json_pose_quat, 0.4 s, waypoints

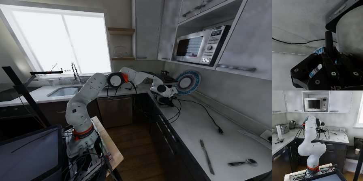R 825 -325 152, 80 -3 -60, 2 100 -2, 22. Camera 14 -583 619, 61 65 -45, 73 -69 0
{"arm": {"position": [0.825, -0.325, 0.152], "rotation": [0.447, 0.003, 0.895, -0.014], "gripper": 0.022}}

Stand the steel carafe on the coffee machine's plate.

{"arm": {"position": [0.846, -0.324, 0.150], "rotation": [0.452, 0.010, 0.892, -0.030], "gripper": 0.000}}
